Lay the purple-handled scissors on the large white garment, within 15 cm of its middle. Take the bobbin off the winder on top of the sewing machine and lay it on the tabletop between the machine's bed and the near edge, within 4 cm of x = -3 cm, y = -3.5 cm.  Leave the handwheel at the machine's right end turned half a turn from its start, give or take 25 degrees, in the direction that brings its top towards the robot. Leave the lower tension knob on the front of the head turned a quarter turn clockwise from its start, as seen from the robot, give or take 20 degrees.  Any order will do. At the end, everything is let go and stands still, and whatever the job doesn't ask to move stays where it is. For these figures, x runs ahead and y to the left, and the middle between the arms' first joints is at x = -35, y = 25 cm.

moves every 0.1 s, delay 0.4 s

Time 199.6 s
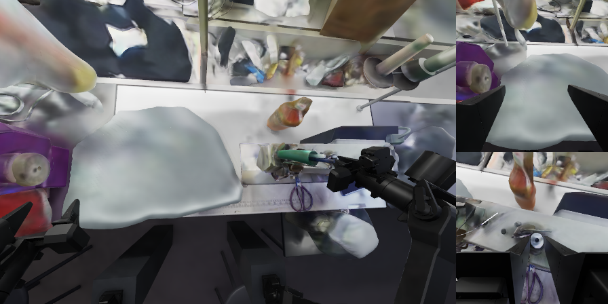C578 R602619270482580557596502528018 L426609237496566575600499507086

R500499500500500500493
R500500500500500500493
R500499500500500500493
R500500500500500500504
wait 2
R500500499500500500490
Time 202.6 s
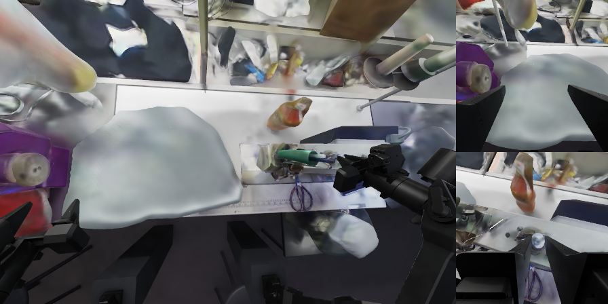C578 R602613270482580557596502528014 L426609237496566575600499507086

R496472461516512501490
R496473461515511501490
R496473461515511500490
R497480471511508500490
R498487480508506501490
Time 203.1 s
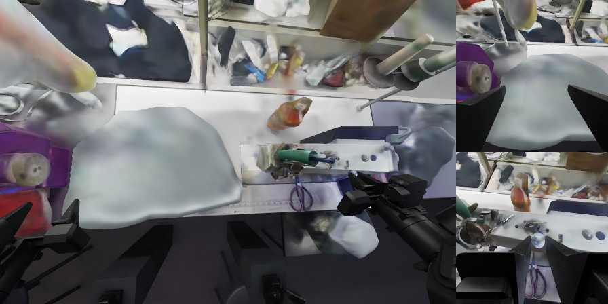C578 R601602256492568573599498513014 L426609237496566575600499507086

R499494491504503500490
R499498496
hold
hold
hold
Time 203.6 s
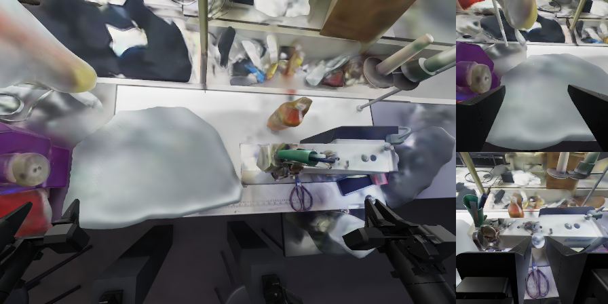C578 R600592241504552585600497498014 L426609237496566575600499507086

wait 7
R499504502
R497515507498499501490
R492532512495499503490
R487549515492499504490
R480563516491499504490
R475572514490499504490
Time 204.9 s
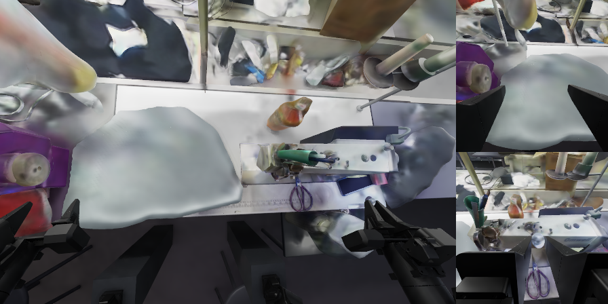C578 R600593241504552585600497497014 L426609237496566575600499507086

R469579508489499503490
R465582500488498502490
R464583491488498501490
R466578483488498500490
R468570476489499499490
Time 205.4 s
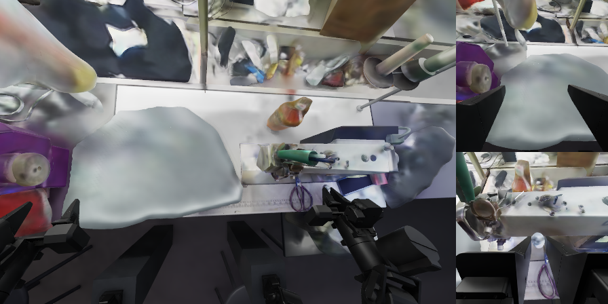C578 R590621248499564577600502500014 L426609237496566575600499507086

R473561473491499498490
R480549473493499498490
R486536478495499498490
R492521486497500499490
R497508495
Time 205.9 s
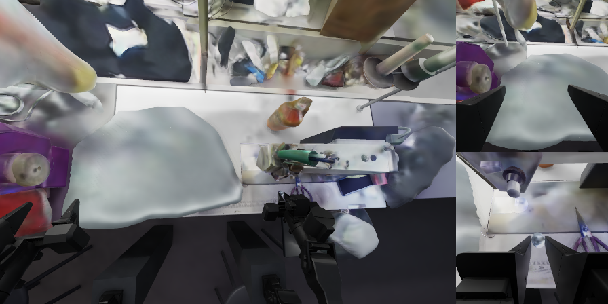C578 R573659239497578563600502503014 L426609237496566575600499507086

R500502499
hold
hold
hold
R501502499
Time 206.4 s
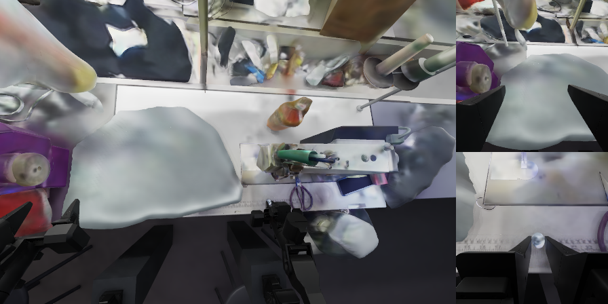C578 R568671231498581558600499504014 L426609237496566575600499507086

R501504500499500500490
R501505500
R500504500
R500505499
R500505499
R500504500
R500504501
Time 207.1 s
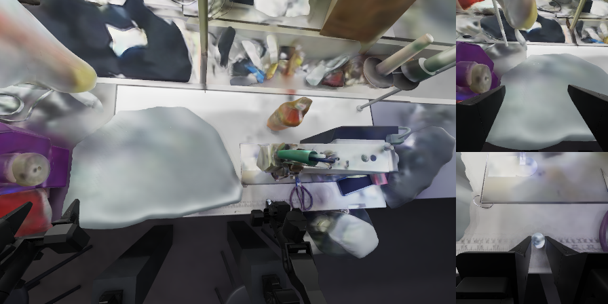C578 R568673231498582557600499504014 L426609237496566575600499507086

R500504500
R500505500
R499505499
R499505499
R500504500
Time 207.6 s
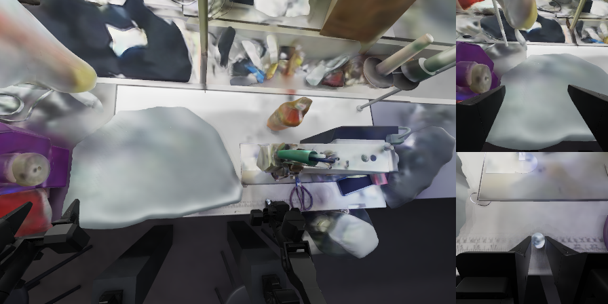C578 R568675231498582557600499504014 L426609237496566575600499507086

R500504500
R500505499
R500500500
R500500500
hold
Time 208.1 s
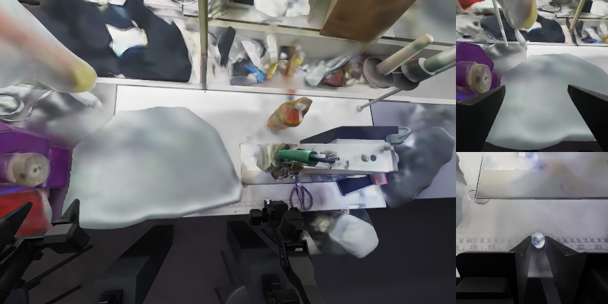C578 R568677232498582558600499504014 L426609237496566575600499507086

hold
hold
hold
R500501499500500500514
hold
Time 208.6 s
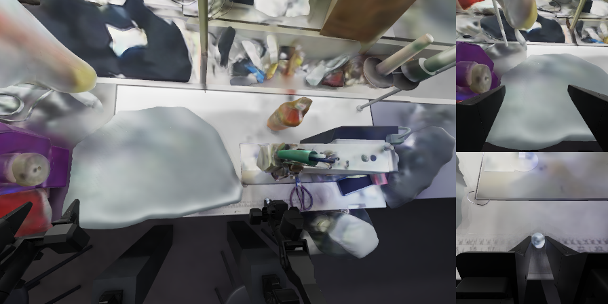C578 R568677232498581558600499504014 L426609237496566575600499507086

hold
R498501499500499500488
R499501500500499500491
hold
hold
hold
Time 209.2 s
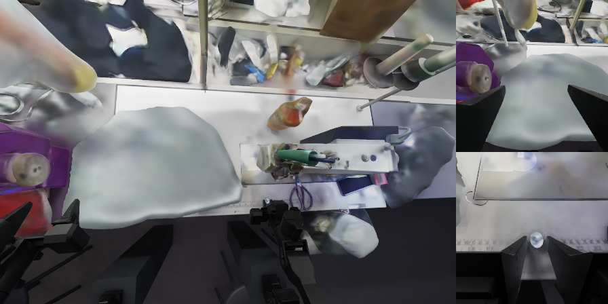C578 R568677232498581558600499504024 L426609237496566575600499507086

hold
R501501499500501500511
R501500500500501500511
R500500499500500500507
hold
R502501500
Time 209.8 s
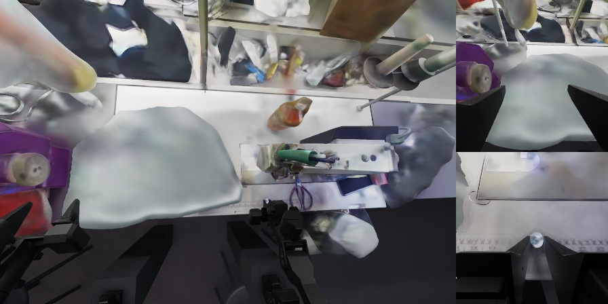C578 R568677232497581558600500505020 L426609237496566575600499507086

hold
R502496499
R502491498
R501483501503499497500
R500476504506498496500
R500477506510495492500
R500479509513494489500
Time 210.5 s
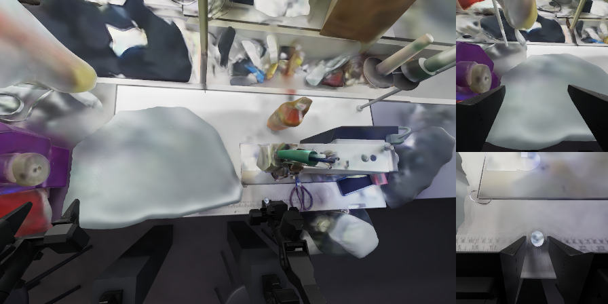C578 R568676231498582557600500505028 L426609237496566575600499507086

R500482510514493487500
R501482511515493487500
R501482511515492488500
R500482510515492487500
R499481510515492487500
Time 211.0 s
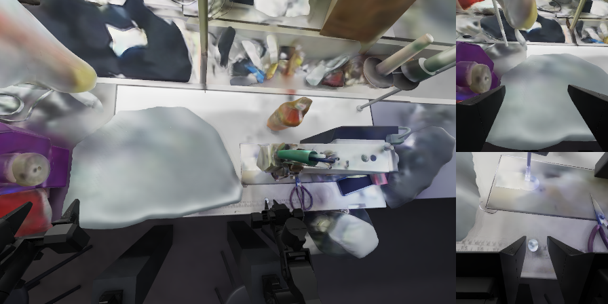C578 R568668233502573568599487511028 L426609237496566575600499507086

R500482510515492487500
R500482510515492488500
R500482510515493487500
R499482510515493487500
R499482509515492487500
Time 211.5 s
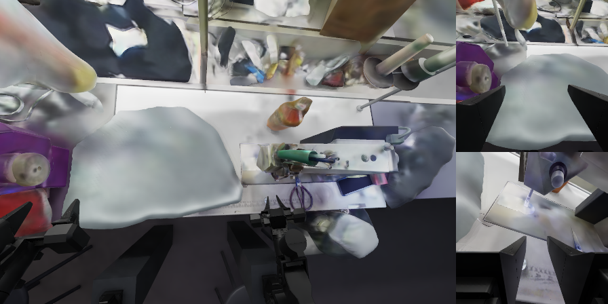C578 R567660238505553584591462519028 L426609237496566575600499507086

R499483508515492488500
R499483509514492489500
R499487507510494491500
R500490505507497494500
R499494502504499497500
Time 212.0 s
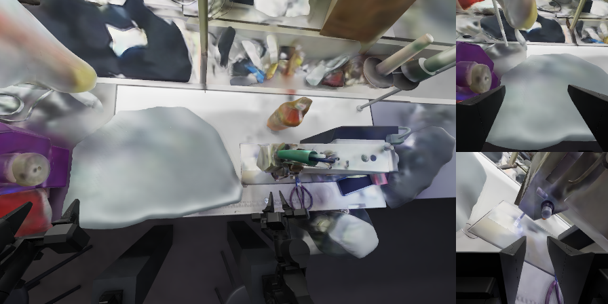C578 R567652242501530595578440518028 L426609237496566575600499507086

R500497501
hold
R500497500
R500497501
R500497501
